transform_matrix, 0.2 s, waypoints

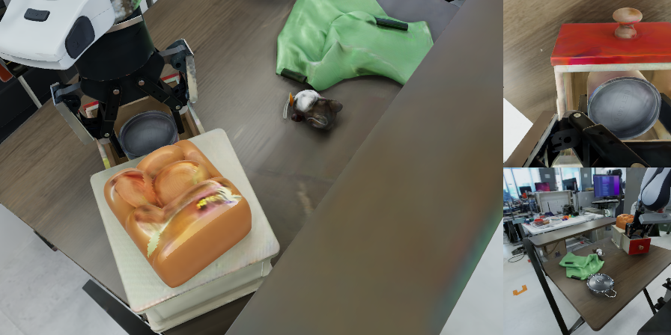R 650 -88 78, 23 -8 -97, 40 92 2, 67. Camera 923 -218 562, -30 33 -89, 74 68 0
matrix: -0.888 0.397 0.231 0.650 0.390 0.917 -0.078 -0.088 -0.243 0.021 -0.970 0.078; gripper: 0.067

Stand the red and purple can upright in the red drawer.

matrix: -0.884 0.404 0.233 0.666 0.390 0.915 -0.105 -0.094 -0.256 -0.002 -0.967 0.072; gripper: 0.027
